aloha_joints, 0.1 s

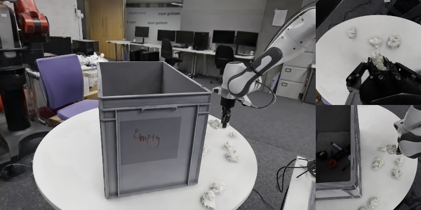R joints -25 15 9 -129 -8 146 -42, 524 -162 142, 1 -6 -100, -51 86 -5, 41. Camera 185 886 649, 56 -74 -37, -78 -62 5
[-0.440, 0.263, 0.149, -2.252, -0.135, 2.546, -0.729, 0.47]

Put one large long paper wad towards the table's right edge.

[-0.479, 0.313, 0.134, -2.159, -0.079, 2.480, -0.740, 0.02]
